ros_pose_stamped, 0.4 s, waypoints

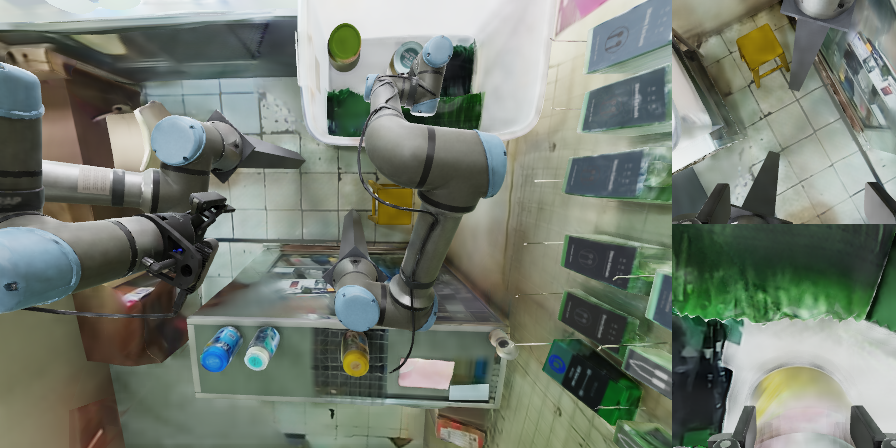R 640 31 141, 2 4 -100, -84 55 1, 64. L -20 62 744, 6 -20 -98, -96 -29 0, 87. Camera 242 -41 1257, -18 -10 -98, 70 -71 -6
right_pose: {position: {x: 0.6398, y: 0.0312, z: 0.1412}, orientation: {x: -0.475, y: 0.880, z: 0.014, w: 0.020}}
right_gripper: {position: 0.0644}
left_pose: {position: {x: -0.0201, y: 0.0621, z: 0.7445}, orientation: {x: 0.799, y: -0.593, z: 0.082, w: 0.061}}
left_gripper: {position: 0.0867}

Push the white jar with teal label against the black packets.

right_pose: {position: {x: 0.6258, y: 0.0485, z: 0.1443}, orientation: {x: -0.318, y: 0.948, z: 0.008, w: 0.023}}
right_gripper: {position: 0.0637}
left_pose: {position: {x: -0.0199, y: 0.0620, z: 0.7441}, orientation: {x: 0.799, y: -0.592, z: 0.081, w: 0.062}}
